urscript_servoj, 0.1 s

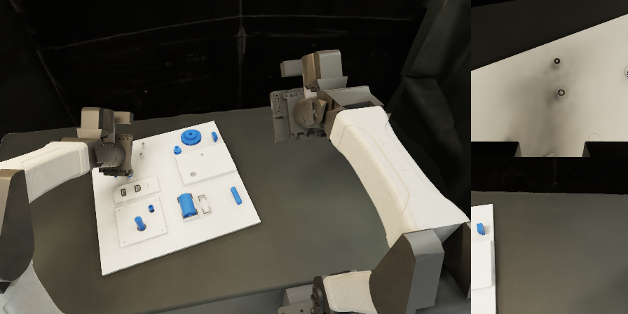R joints 0 73 70 -42 0 0, 331 -252 204, 71 0 -71, 0 -100 0, 74. L joints -12 103 66 -14 0 0, 420 157 48, 61 -14 -78, -23 -97 0, 10. Camera -123 -30 716, 63 -12 -77, -18 -98 0
servoj([-0.0064, 1.2692, 1.2207, -0.7362, 0.0003, -0.0016]) # right
rq_move(1) # right
servoj([-0.2158, 1.7949, 1.1549, -0.2497, 0.0047, 0.0087]) # left
rq_move(219) # left

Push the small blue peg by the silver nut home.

servoj([-0.2146, 1.8175, 1.1554, -0.2431, -0.0010, 0.0034]) # left
rq_move(255) # left
